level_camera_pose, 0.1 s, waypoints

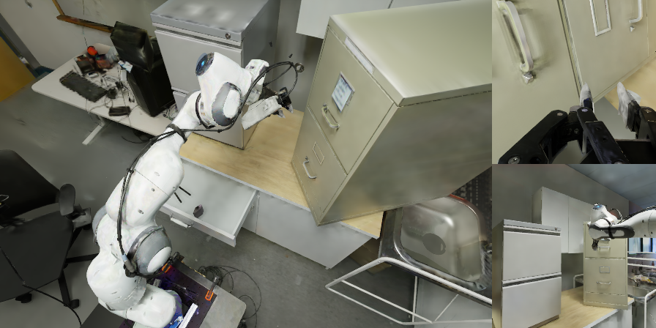R 142 589 630, 70 67 25, -70 71 6, 27. Camera 1116, 0 82 57, 100 0 0
R535647408570567525430571506027

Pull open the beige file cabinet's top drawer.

R544641400575562521437577497027
